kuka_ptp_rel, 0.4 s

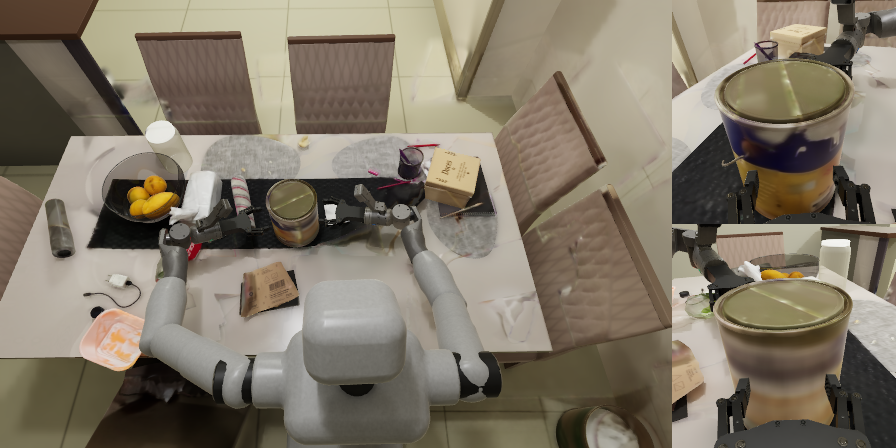R joints 45 8 -36 -38 25 -11 63, 553 61 144, 18 98 -10, 98 -19 -1, 71. L joints -39 52 44 -53 -52 -11 -72, 526 263 147, 38 -89 -24, -92 -39 0, 71. Camera -87 35 1220, 48 -1 -88, -2 -100 0

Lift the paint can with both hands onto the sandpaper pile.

R: PTP_REL {A1 0.45, A2 0.18, A3 -1.01, A4 0.52, A5 0.67, A6 -0.36, A7 -0.12}
R: GRIP(72.4)
L: PTP_REL {A1 -0.04, A2 -0.01, A3 0.08, A4 -0.02, A5 -0.02, A6 0.02, A7 0.06}
L: GRIP(72.4)
